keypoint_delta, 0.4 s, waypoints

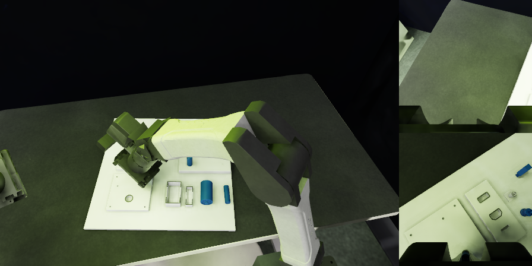R -149 668 392, -41 88 25, 57 3 82, 10. L -391 543 282, -32 76 56, 87 0 49, 37. Camera 703, 0 76 65, 100 0 0

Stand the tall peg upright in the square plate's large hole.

R507462496486498485508500517 L500500500496500497505500502
